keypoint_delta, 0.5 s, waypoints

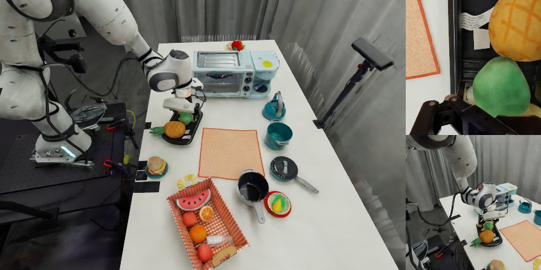R -92 736 683, -1 100 1, -97 -1 25, 89. Camera 793, -1 79 62, 100 1 0

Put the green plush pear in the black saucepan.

R500500500462500511539501490
